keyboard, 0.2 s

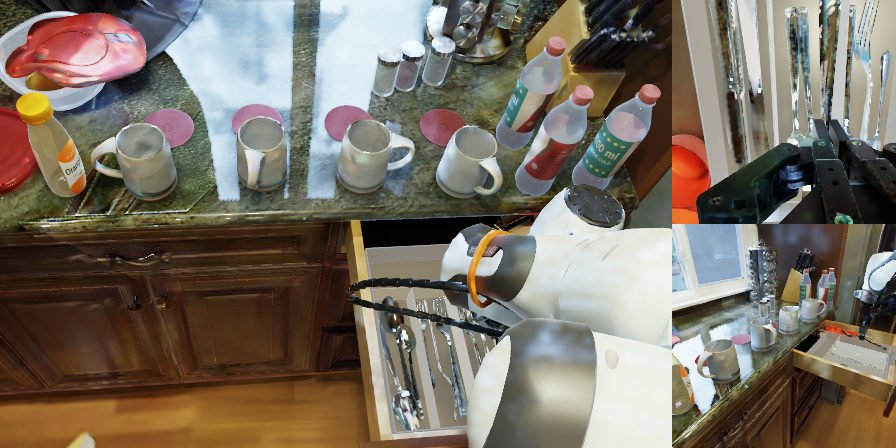R 333 898 396, -1 100 -2, -100 -1 -8, 7. Camera 1091, 8 84 54, 100 -9 0

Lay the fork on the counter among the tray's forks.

> f21 s5 k1 x7
